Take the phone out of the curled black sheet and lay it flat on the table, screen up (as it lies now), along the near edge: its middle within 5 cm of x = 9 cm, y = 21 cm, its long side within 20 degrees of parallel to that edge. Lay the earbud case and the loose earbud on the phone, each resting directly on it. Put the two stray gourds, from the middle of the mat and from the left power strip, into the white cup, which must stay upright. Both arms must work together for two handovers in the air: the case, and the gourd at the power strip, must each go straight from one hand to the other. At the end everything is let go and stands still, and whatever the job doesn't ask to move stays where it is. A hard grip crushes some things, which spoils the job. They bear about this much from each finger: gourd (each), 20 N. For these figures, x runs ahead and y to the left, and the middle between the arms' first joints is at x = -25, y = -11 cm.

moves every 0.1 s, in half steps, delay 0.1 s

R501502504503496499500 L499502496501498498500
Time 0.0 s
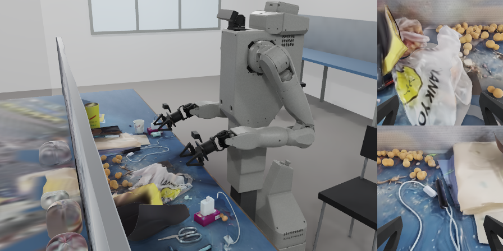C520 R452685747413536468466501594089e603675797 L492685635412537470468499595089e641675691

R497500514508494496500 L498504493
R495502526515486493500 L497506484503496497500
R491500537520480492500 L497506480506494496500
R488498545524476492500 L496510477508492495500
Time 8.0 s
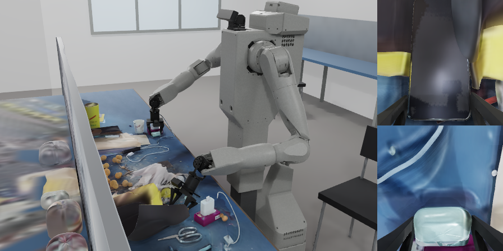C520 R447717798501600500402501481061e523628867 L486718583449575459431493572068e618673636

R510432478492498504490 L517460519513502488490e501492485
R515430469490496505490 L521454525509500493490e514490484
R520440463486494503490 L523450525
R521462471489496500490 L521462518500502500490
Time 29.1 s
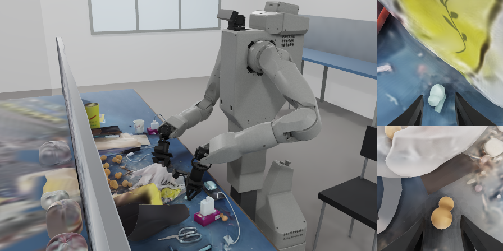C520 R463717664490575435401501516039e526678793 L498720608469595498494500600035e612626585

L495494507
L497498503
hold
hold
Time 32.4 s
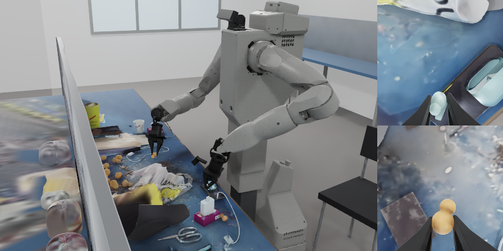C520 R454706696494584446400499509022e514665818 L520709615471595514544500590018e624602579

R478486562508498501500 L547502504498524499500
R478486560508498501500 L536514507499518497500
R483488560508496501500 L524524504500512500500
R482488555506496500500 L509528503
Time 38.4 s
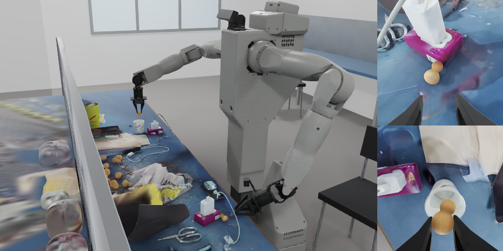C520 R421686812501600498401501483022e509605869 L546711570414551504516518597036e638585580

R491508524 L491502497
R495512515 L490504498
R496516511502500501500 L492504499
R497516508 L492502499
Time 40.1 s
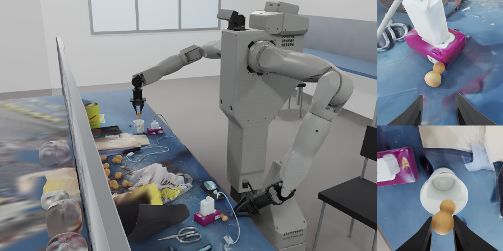C520 R419690818501600501401501483022e509606869 L544713570414550504515518597036e637588580

R500508500 L496502499
R498516499 L492504497
R499532497 L483508494499502502500
R499546496 L479510494
R501550496 L477510494
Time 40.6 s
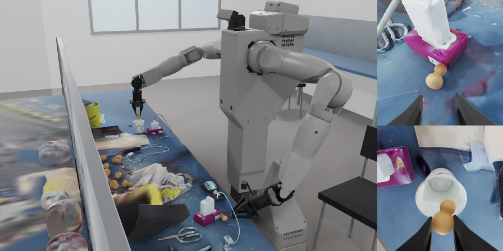C520 R418694818500600501401500483022e509608868 L542714569414550504515518597036e636589580

R503546497 L480510497
R501534498 L484508498
R500518500 L491504497
R500516500 L492504499500502500500
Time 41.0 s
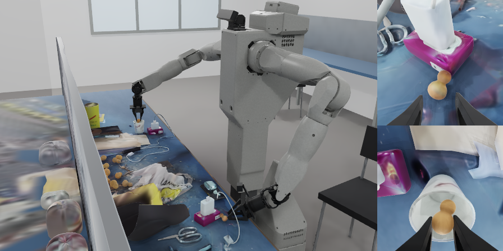C520 R418702818501600501401501483022e508612866 L538715568413550505516518597036e635592580

R500516500 L492504497
R500518500 L492504497
R503518497 L491504501
R503516499 L492504499
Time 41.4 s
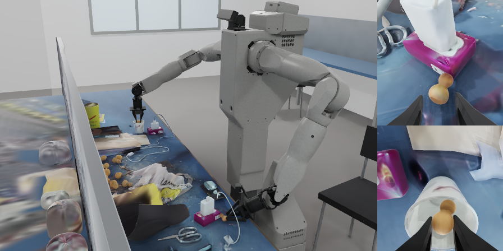C520 R418705818500600501401501483022e508613866 L537716568413550505516518597036e634594580

R503514499 L492504499
R502514501 L492504499
R500510500 L496502501
R501504498
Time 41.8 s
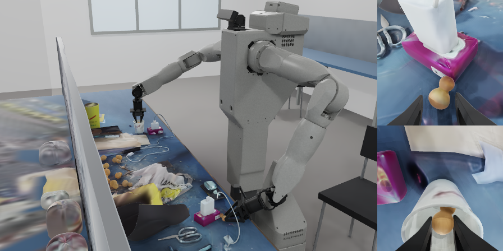C520 R418707818501600501401501483022e508615865 L535717568413550505516518597036e634595580

hold
hold
hold
R500500500500498500514 L498504499500500500495
R500498500500498500507 L494506500498500499495
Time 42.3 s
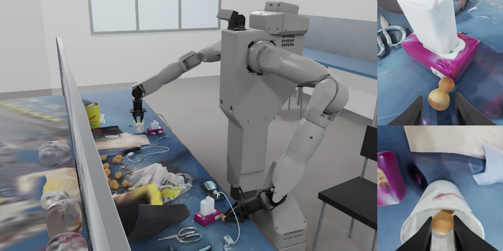C520 R418708818501600501401501483025e508615865 L535717568413550505516518597035e634595580

L494506500500502500495
L496502501500502500495
R502488501 L498500499500500500495
R500476500 L500498500499500502495
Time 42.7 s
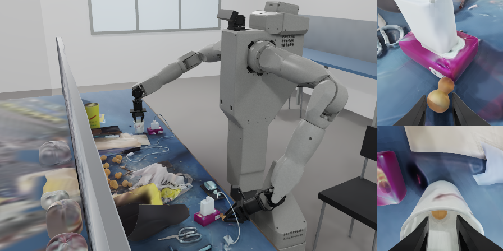C520 R418708818501600501402501482030e508615865 L535718568414550506517518597027e633596580

R503454492 L500500500499500502495
R501436492498500499500 L502500501500500500495
R502426477494498500500 L500500500500500500495
R505430468492498499500 L500500500500500500495
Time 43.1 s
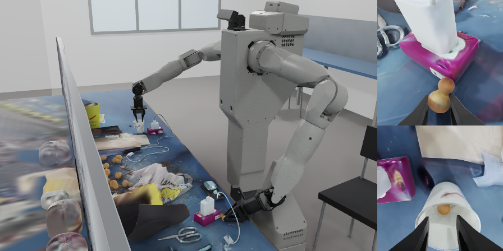C520 R420700815502600500402502481030e508612866 L534718568414550506517518597023e633596580

R518448457489496496500 L509494499500500500495
R521464452489496496500 L517486500500500500508
R523476453489496496500 L528468506
R527486450489494494500 L538456505
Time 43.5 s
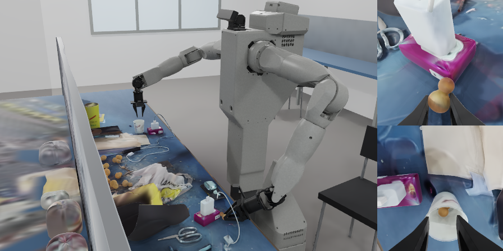C520 R423690807504600492402502479030e509608868 L535716569413549507517518597023e634594580

R526490452489494494500 L533448520500502500500
R525492449487496495500 L523448536502504501500
R525492449487496495500 L511446551504506501500
R528498453489494496500 L506446553503506503500
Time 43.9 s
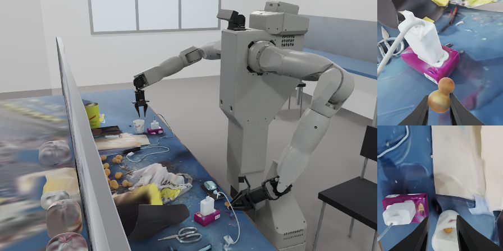C520 R427688798508598485403504476030e509608868 L540706574413549508519517597023e637584580

R518500468492496497500 L504466536
R519498466491496497500 L501472532502504501500
R522494457489496496500 L498472540502504501500
R525494448487494495500e501520492 L488474557504508501500
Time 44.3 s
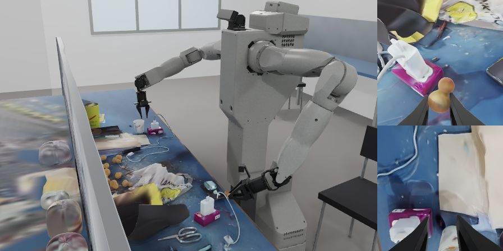C520 R431688791511597479404505473030e509610867 L540699583412547512522516596023e639578581

R529496444488494493500e499524491 L481484553504508501500
R534502446488494493500 L476492549504506501500
R535502449488494491500 L473492550503506503500
R531498450489494494500 L469494557505506504500
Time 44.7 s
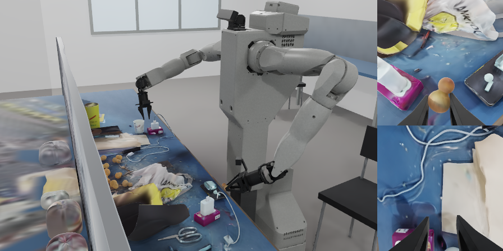C520 R436686781516594471405506469030e508613866 L537696593413546517526513596023e639577581

R527496448489494496500 L471496557506506502500
R531494445487494495500 L469494555503506503500
R528496446487494495500 L468494552503506503500
R527494448487494495500 L470494553505506504500
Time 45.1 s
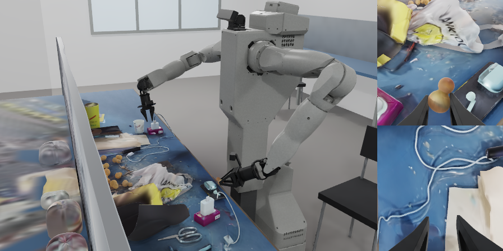C520 R442686771520591465406507465030e508616865 L532695604413544522530511595023e638581581

R528494446487496495500 L469494555505508504500
R528494446487496495500 L469494555503508503500
R527496448488494493500 L469494555504506501500
R527496448488494493500 L469494555506506502500
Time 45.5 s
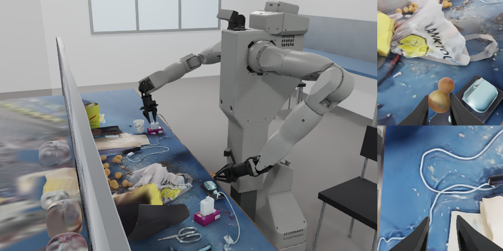C520 R447685761524587458408507462030e507619862 L526694614413542528534510593023e637585580

R528494446487494495500 L469494555505506504500
R531494445487494495500e502534482 L469494555503506503500
R530494447487494495500e503536480 L471494557503506503500
R532498446488494493500 L469492557505508504500
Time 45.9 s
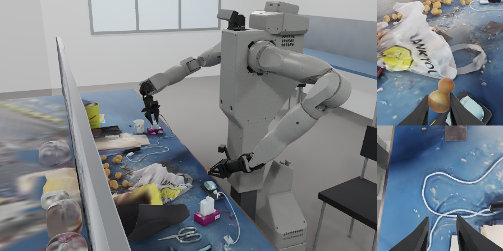C520 R452683751528583451409507458030e507625859 L521693624414540532538508592023e634590580

R534498448488494493500 L469494555505508504500
R530494447485494495500 L470494553503506503500
R529494449487494495500 L471494556504506501500
R529496449488496493500 L471492557506506502500
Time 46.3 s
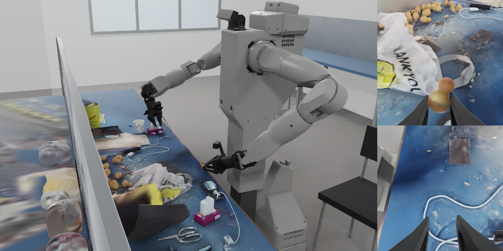C520 R458683742534577446411507454030e507630856 L516693635415538537542506591023e632597580

R530492447488496493500 L469492555505508504500
R531494445487494495500 L469492557505508504500
R531494445487494495500 L469494555503506503500
R530494447487494495500 L469492557505506504500
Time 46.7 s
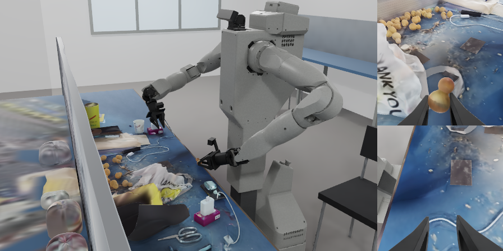C520 R463682732538571441413506451030e506636851 L510692645416535541546504589023e628603580

R530494447487494495500 L471492557505508504500e490548511
R530494447488494493500 L469492555503508503500e489550513
R530492447486494493500 L476498561504508501500e486552514
R530494447485494495500e508540467 L486508569507508498500
